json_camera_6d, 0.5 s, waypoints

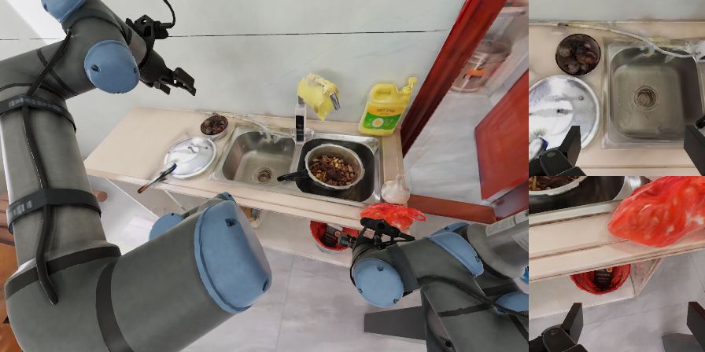R 311 206 653, 37 5 93, 88 30 -37, 87. L -251 -255 641, 26 13 96, 95 14 -28, 87. Camera 1573, -13 -57 -81
{"right": {"position": [0.311, 0.206, 0.653], "rotation": [0.295, -0.953, -0.066, 0.881, 0.298, -0.368], "gripper": 0.087}, "left": {"position": [-0.251, -0.255, 0.641], "rotation": [0.172, -0.982, 0.083, 0.950, 0.143, -0.277], "gripper": 0.087}}

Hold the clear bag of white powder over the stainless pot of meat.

{"right": {"position": [0.421, 0.037, 0.590], "rotation": [0.301, -0.954, -0.003, 0.893, 0.283, -0.350], "gripper": 0.087}, "left": {"position": [-0.251, -0.256, 0.641], "rotation": [0.172, -0.982, 0.083, 0.950, 0.143, -0.277], "gripper": 0.088}}
